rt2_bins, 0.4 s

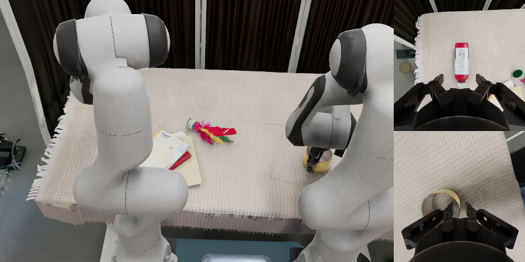R 355 -262 35, 0 0 -100, -88 47 0, 32. L 536 434 138, 31 -1 -95, -3 -100 0, 85. Camera -516 67 1098, 68 5 -73, 7 -100 0

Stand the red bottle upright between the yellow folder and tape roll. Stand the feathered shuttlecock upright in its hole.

0 130 134 155 129 128 128 159 128 128 128 128 128 128 0
